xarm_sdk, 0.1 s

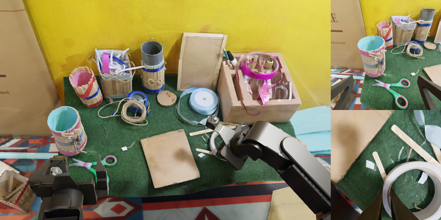R 485 -132 24, 23 27 -94, 76 -65 0, 11. L 439 232 138, 93 0 -35, -1 -100 -1, 99. Camera 184 93 738, 53 -10 -84, -10 -99 6
right.set_servo_cartesian([484.9, -132.0, 23.8, -179.9, -20.5, 49.1])
right.set_gripper_position(95)
left.set_servo_cartesian([439.4, 232.0, 138.2, -178.4, -69.2, -1.8])
left.set_gripper_position(846)

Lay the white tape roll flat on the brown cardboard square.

right.set_servo_cartesian([484.6, -130.5, 35.3, -179.8, -20.3, 48.9])
right.set_gripper_position(0)
left.set_gripper_position(845)
